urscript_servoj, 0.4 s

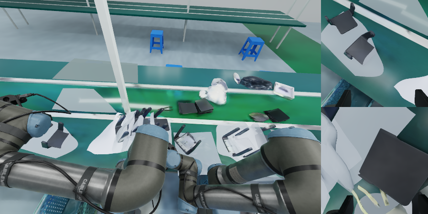R joints -7 -76 -145 -32 72 122, 257 77 113, 34 22 -91, -60 -69 -39, 88. L joints -5 -68 -102 -81 70 48, 264 641 431, 40 27 -88, 54 -84 -1, 87. Camera -75 58 982, 67 1 -74, 4 -100 3
servoj([-0.1182, -1.3334, -2.5222, -0.5523, 1.2636, 2.1330]) # right
rq_move(0) # right
servoj([-0.0870, -1.1897, -1.7765, -1.4167, 1.2180, 0.8451]) # left
rq_move(1) # left

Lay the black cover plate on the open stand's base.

servoj([0.0563, -1.3941, -2.6090, -0.4308, 1.2331, 2.4125]) # right
